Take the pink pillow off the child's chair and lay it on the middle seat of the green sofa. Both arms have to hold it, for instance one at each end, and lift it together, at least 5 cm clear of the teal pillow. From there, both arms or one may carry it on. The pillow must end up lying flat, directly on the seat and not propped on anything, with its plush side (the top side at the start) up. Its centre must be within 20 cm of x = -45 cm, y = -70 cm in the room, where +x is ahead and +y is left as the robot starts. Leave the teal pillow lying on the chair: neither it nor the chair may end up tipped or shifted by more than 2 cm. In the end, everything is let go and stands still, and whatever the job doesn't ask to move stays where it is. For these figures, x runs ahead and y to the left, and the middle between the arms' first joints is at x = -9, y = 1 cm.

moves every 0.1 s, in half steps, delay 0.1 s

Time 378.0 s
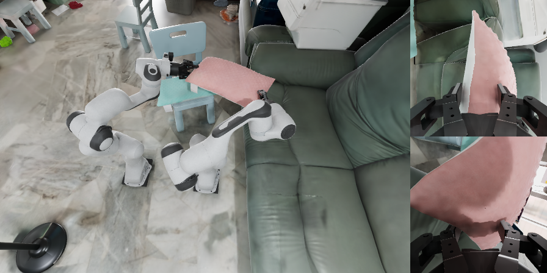C559 R578714438489540591465413535053e476719343 L496716491594528519530405494048e378699378

R509494447498506500490 L568496459500516500490
R509496447500508500490 L568496459502518500490
R507496448500506502490 L566496457502516500490
R509496449500506502490 L567498453502516500490
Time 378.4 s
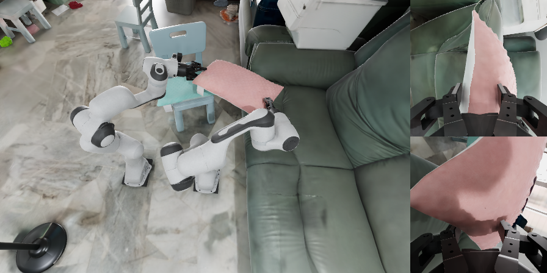C559 R584713425497541591468413538053e473720343 L507716485595528510529405492048e381697383

R509494449498506502490 L567496453500516500490
R509496449500506502490 L569496451502516500490
R509496449498506502490 L569498451500516500490
R509496449500506502490 L568498449502516500490
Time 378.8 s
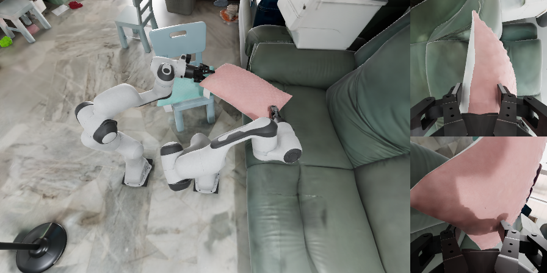C559 R589713413505541591472413540053e472721344 L517715479596529502529405490048e383696387

R509496451500506502490 L568498447502516500490
R509496451500506502490 L568496447502516500490
R509498451500506502490 L566498444500516500490
R509496451500506502490 L566498442500516500490
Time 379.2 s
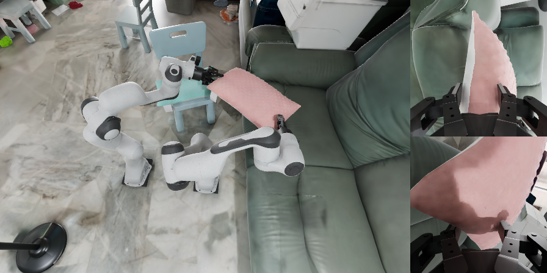C559 R595713398514541590476413543053e472721344 L530715471596529492527405487048e388695393

R509498451500506502490 L565498440500516500490
R509496451500506502490 L565498440502516500490
R509498451500504502490 L565498438502514500490
R509498451500504502490 L563498436502514500490
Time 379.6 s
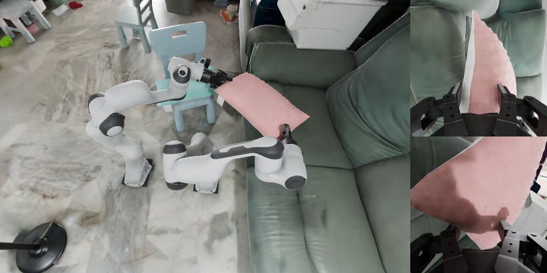C559 R600712384522541589480413545053e473720344 L541715462594529484526405485048e392695398

R509498451498504502490 L563498436500514500490
R506496452498506502490 L561498436500516500490
R507498450500506502490 L563498434500516500490
R507500450500504502490 L562498432502514500490
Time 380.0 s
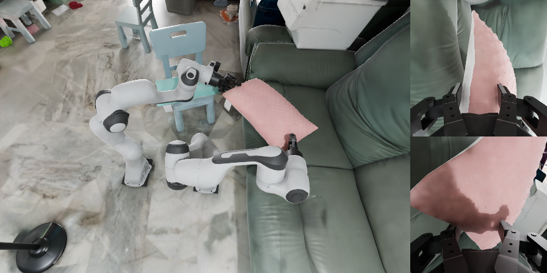C559 R605712370529542586484413547053e475719344 L552715453593529476525405483048e397696404

R509500451499504504490 L560498429502514502490
R508498455499504504490 L558498431502514502490
R506498454500504502490 L558500431502514500490
R504500452500504502490 L556504429500514500490
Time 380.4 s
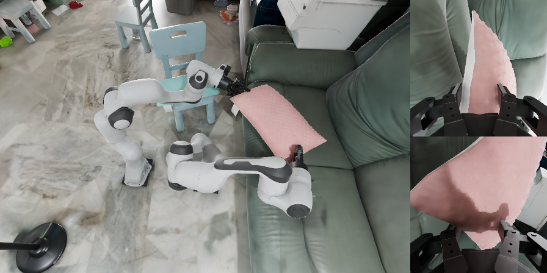C559 R608713356535542584489413548053e478718343 L563715443590530468525405481048e404697409

R507502450500502502490 L555504425500514500490
R506500452500502502490 L552500426502512500490
R506500454500504502490 L552500426502512500490
R504500452500504502490 L551502424502512500490
